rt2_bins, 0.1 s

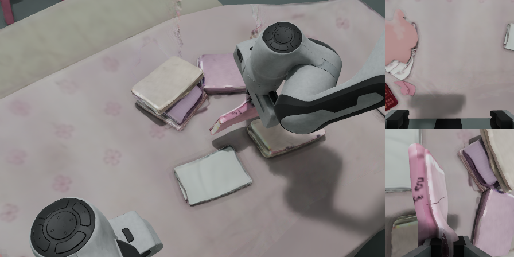R 551 -175 180, 23 -8 -97, 94 -22 24, 10. L 329 322 308, 2 0 -100, -1 -100 0, 78. Camera 128 291 1019, 43 -30 -85, -56 -83 0

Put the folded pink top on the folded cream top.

0 126 113 125 128 128 128 255 128 128 128 128 128 128 0
